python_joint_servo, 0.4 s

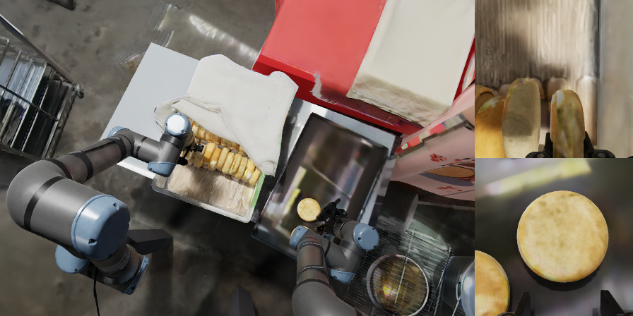R joints -85 -128 -119 -18 104 -72, 536 -322 49, 6 26 -97, 98 -22 0, 63. L joints -78 -111 -127 -32 93 177, 472 275 125, -1 5 -100, -24 97 5, 26. Camera 321 -58 1346, 18 12 -98, 56 -83 0
right.servo_j([-1.488, -2.229, -2.082, -0.321, 1.820, -1.265])
right.gripper.move(0.063)
left.servo_j([-1.365, -1.930, -2.222, -0.559, 1.621, 3.097])
left.gripper.move(0.026)

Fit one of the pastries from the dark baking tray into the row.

right.servo_j([-1.488, -2.229, -2.082, -0.321, 1.821, -1.266])
right.gripper.move(0.062)
left.servo_j([-1.366, -1.981, -2.230, -0.502, 1.622, 3.096])
